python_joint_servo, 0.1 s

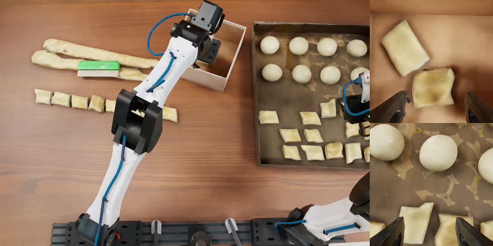R joints -40 100 59 -22 -29 -43, 352 -441 85, 61 12 -78, 17 -99 -2, 48. L joints -29 152 140 -55 -4 -6, 531 -34 60, 39 -15 -91, -37 -93 0, 52. Camera 38 27 919, 29 0 -96, -2 -100 -1
right.servo_j([-0.697, 1.746, 1.028, -0.377, -0.506, -0.749])
right.gripper.move(0.048)
left.servo_j([-0.505, 2.646, 2.452, -0.954, -0.062, -0.111])
left.gripper.move(0.052)

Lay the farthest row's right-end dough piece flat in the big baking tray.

right.servo_j([-0.590, 1.649, 0.971, -0.418, -0.452, -0.717])
right.gripper.move(0.049)
left.servo_j([-0.505, 2.491, 2.331, -0.935, -0.059, -0.112])
left.gripper.move(0.053)
